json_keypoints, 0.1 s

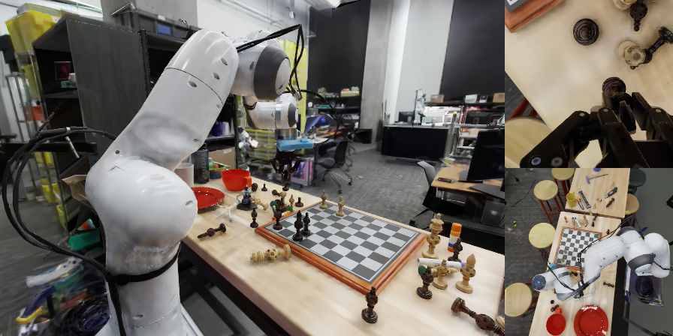R 658 263 98, 3 -2 -100, -87 50 -4, 24. Camera -97 -389 391, 64 73 -24, 75 -66 0
{"arm": {"points": [654.8, 265.4, 217.9, 677.5, 252.2, 98.8, 639.3, 274.3, 97.2]}}

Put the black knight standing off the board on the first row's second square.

{"arm": {"points": [652.7, 265.5, 220.2, 661.3, 260.0, 100.2, 643.9, 270.0, 100.2]}}
